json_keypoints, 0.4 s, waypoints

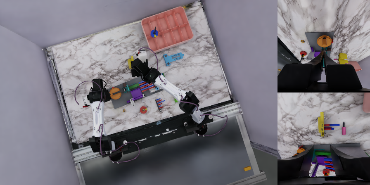R 443 3 104, 53 21 -82, -8 -95 -29, 57. L 333 224 126, 1 5 -100, 100 7 1, 0. Camera 228 49 1462, 5 -1 -100, -29 -96 0
{"right": {"points": [379.5, -21.9, 203.0, 445.7, 40.0, 115.5, 439.8, -33.2, 93.0]}, "left": {"points": [332.1, 217.5, 245.9, 343.1, 224.4, 126.2, 323.1, 222.9, 126.0]}}

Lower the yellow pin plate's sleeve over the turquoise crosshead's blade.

{"right": {"points": [408.2, -12.1, 157.5, 473.3, 38.0, 66.1, 469.2, -13.2, 50.8]}, "left": {"points": [332.1, 217.6, 245.9, 343.1, 224.5, 126.2, 323.1, 223.0, 125.9]}}
